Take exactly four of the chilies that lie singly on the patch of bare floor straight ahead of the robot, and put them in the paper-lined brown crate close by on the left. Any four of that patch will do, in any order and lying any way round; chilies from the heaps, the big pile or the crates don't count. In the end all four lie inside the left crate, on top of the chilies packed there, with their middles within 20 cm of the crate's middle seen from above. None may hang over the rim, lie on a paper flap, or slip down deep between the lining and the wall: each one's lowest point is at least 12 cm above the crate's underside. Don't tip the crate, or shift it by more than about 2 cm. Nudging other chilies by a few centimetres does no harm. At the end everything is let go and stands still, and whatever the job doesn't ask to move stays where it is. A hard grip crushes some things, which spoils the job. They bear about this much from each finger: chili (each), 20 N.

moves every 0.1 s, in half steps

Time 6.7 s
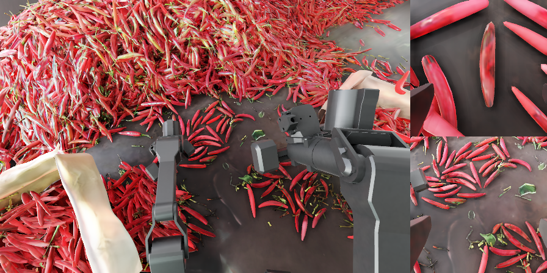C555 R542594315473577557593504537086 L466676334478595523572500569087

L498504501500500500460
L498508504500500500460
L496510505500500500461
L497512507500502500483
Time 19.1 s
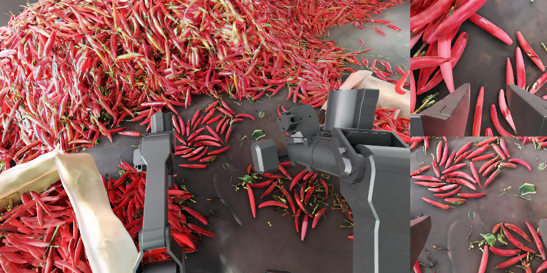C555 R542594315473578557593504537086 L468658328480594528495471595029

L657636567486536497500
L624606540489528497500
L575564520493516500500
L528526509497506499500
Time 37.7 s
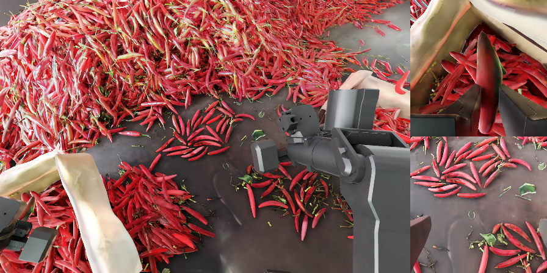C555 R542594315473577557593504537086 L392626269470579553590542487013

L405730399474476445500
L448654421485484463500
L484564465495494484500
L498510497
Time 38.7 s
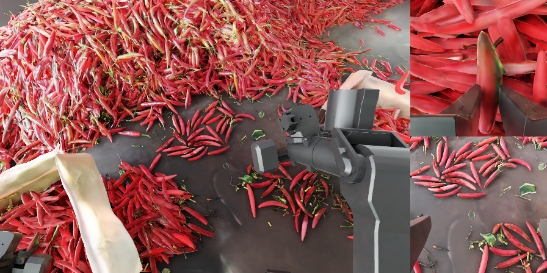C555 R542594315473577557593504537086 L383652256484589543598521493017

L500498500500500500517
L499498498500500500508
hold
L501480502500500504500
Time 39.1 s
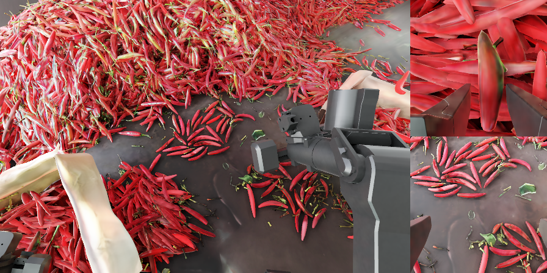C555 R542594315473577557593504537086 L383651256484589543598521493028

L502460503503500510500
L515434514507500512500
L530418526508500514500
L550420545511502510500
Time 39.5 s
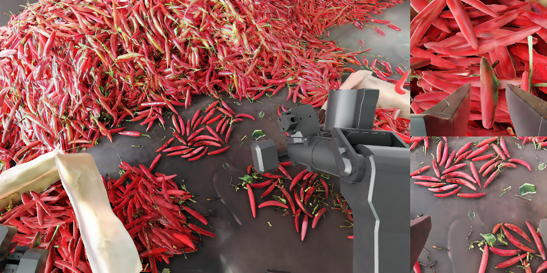C555 R542594315473577557593504537086 L387638260477585547595529494028

L562424554511504507500
L571434560510508506500
L575436563510510506500
L573438564510512506500
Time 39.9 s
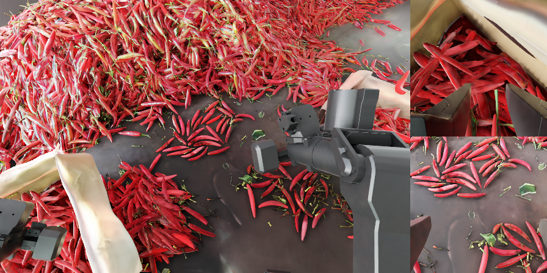C555 R542594315473577557593504537086 L401624273476580555594534490028

L572442562509514504500
L561452552508516505500
L553458543508514505500
L528476523505508504500
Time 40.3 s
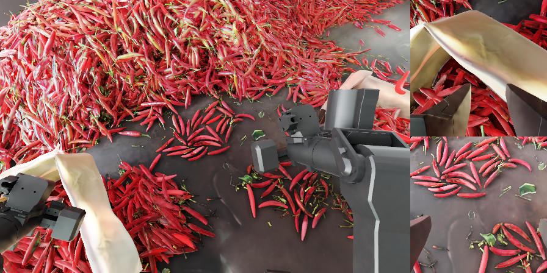C555 R542594315473577557593504537086 L412615283480576561591538483028

L509492507
hold
hold
hold
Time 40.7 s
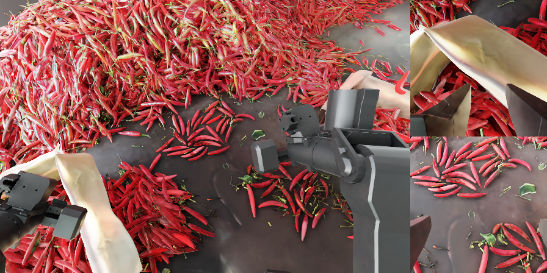C555 R542594315473577557593504537086 L413615283479576562591538483028

hold
L505506513499502498500
L515526549500508496500
L534552596499518491500
L559580637497524488500
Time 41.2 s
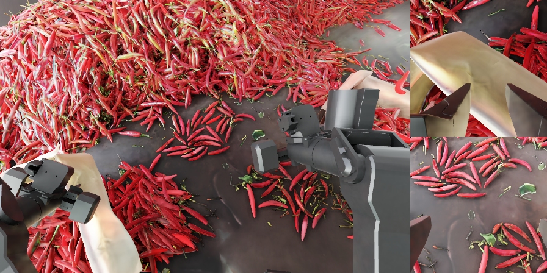C555 R542594315473577557593504537086 L418622296488577562591534475028

L592600666496530486500
L629620677495534484500
L663636673492536484500
L693646655490538483500
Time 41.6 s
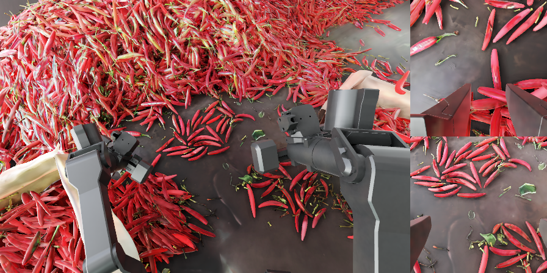C555 R542594315473577557593504537086 L447647330511580559585523453028

L709642627491536485500
L708636595490532487500
L684618563492526491500
L646592534493520492500
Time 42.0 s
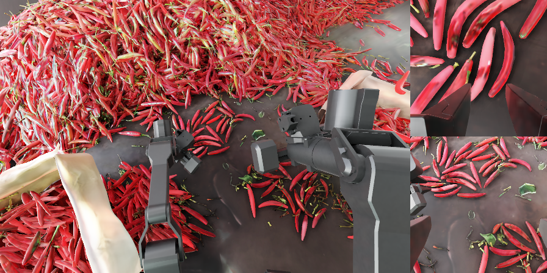C555 R542594315473577557593504537086 L487673346529582549574513434028

L587554518495512496500
L534522506
L504504502
hold
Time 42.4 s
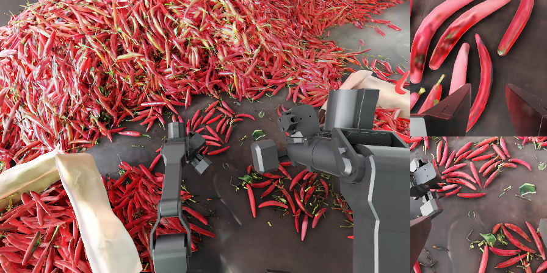C555 R542594315473577557593504537086 L495678347532583546572510431028

hold
hold
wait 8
L507518508500502500500
L514556520500506500500
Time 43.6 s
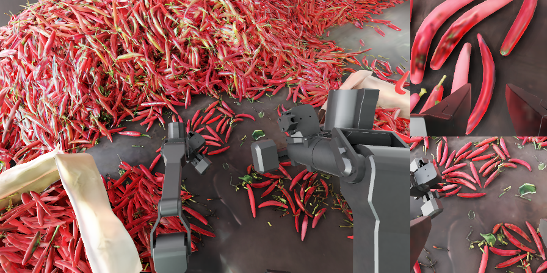C555 R542594315473577557593504537086 L495681349532583546572511431028

L518564522500508500500
L512538512
L504508502
hold
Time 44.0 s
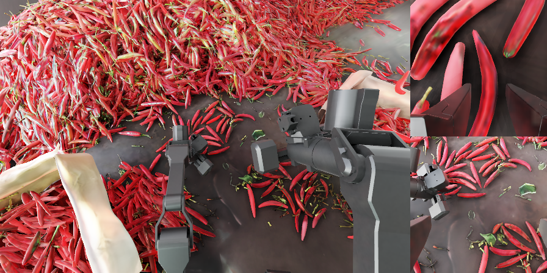C555 R542594315473577557593504537086 L497687351533583545570510429028

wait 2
L497498499
hold
L502498499500502500481
L503498501502500499481
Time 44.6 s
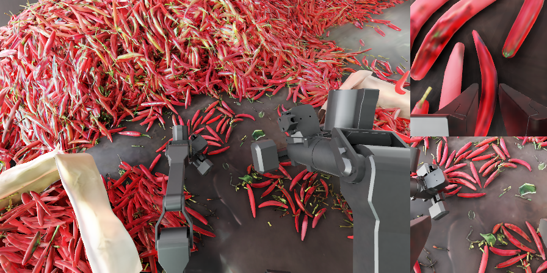C555 R542594315473577557593504537086 L497687350534583545569510429012

L500498500500500500493
L500498500
L503478501504500500500
L496464498507500500500
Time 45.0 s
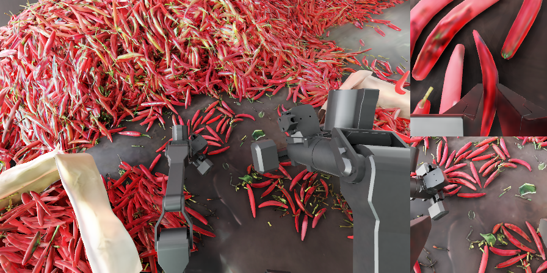C555 R542594315473577557593504537086 L497685350534582546569511429009

L485434490513498502500
L475414482515494502500
L458410472515490502500
L442412462515488502500
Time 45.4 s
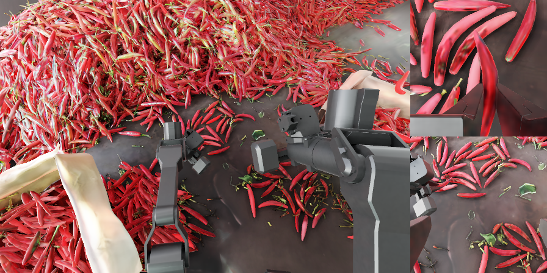C555 R542594315473577557593504537086 L491669347530577556572519434009

L430422453514484503500
L428424450514482503500
L427432448512482504500
L424430447512482504500
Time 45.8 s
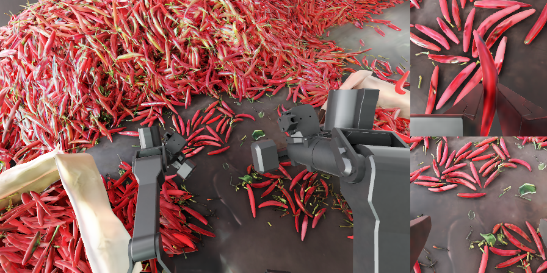C555 R542594315473577557593504537086 L476654337521572566579527445009

L421434445510480506500
L421432445510480506500
L422436444510480506500
L422438444509478504500
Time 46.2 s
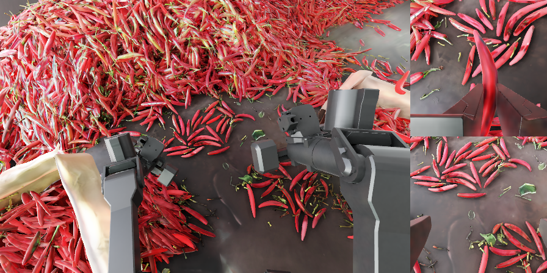C555 R542594315473577557593504537086 L460640327509568573585534459009

L421438445510478506500
L420438443509476507500
L420440443509476507500
L420438443509476507500
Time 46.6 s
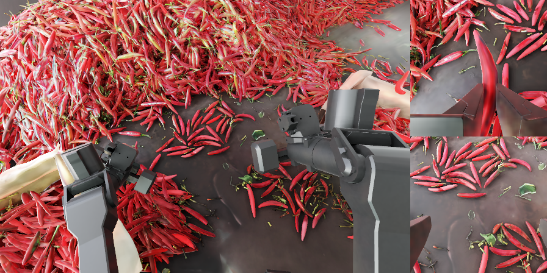C555 R542594315473577557593504537086 L443628316494563578588540475009

L421440442509476507500
L419438441509476507500
L419438441509476507500
L419438441507476508500
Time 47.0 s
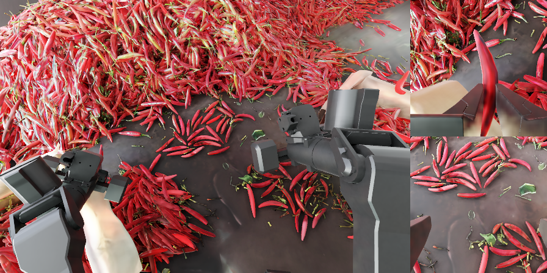C555 R542594315473577557593504537086 L426616305478558579589545493009

L421438442507476508500
L421440442507476508500
L419438441508476509500
L419440441507476508500
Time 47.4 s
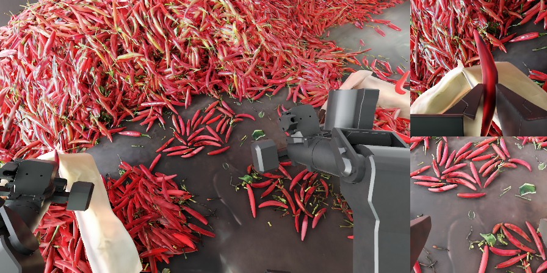C555 R542594315473577557593504537086 L409603294462552577586549510009

L420442443507476508500
L422444444505476509500
L434450451504482507500
L445456458503486505500
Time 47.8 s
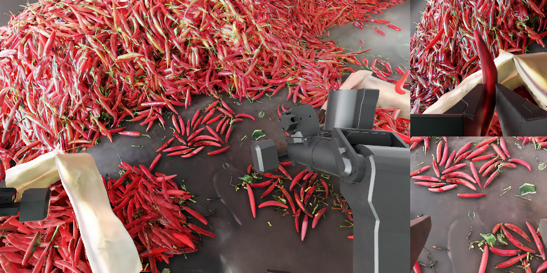C555 R542594315473577557593504537086 L393593283448547572581553524009

L470478476502492503500
L491492493
hold
hold
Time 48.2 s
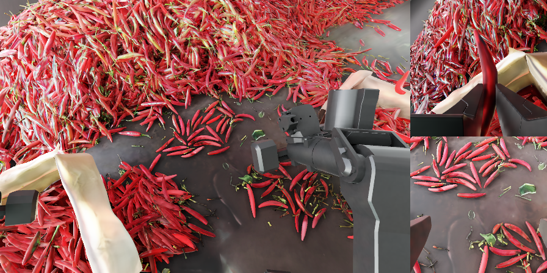C555 R542594315473577557593504537086 L391591282446546571580554526009

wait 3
L462574490487494489500
L393738457456486466500
L412706462463488469500
L426756430455488459500
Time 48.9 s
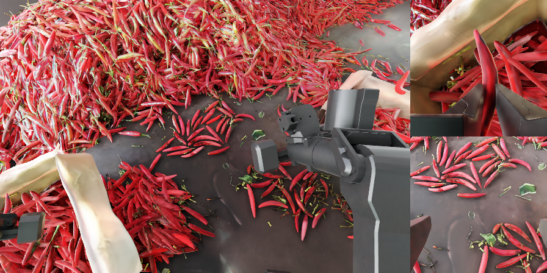C555 R542594315473577557593504537086 L377627274452569554587544521009

L453722425461492463500
L472654445475496473500
L495540484493498492500
L500490504
